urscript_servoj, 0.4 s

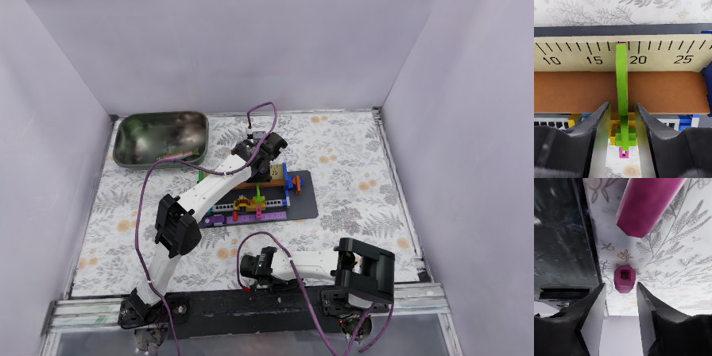R joints 74 97 52 -58 4 -19, 73 -142 21, 1 -26 -97, 100 7 0, 34. L joints -45 133 128 -67 -22 -42, 384 -19 121, 47 5 -88, 4 -100 -4, 25. Camera -81 -27 966, 48 -3 -88, -4 -100 1
servoj([1.2934, 1.7005, 0.9017, -1.0161, 0.0771, -0.3271]) # right
rq_move(163) # right
servoj([-0.7869, 2.3131, 2.2427, -1.1689, -0.3757, -0.7403]) # left
rq_move(186) # left

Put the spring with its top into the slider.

servoj([1.2859, 1.7117, 0.8916, -0.9692, 0.0787, -0.3268]) # right
rq_move(162) # right
servoj([-0.8002, 2.3007, 2.3656, -1.2879, -0.4004, -0.7757]) # left
rq_move(185) # left
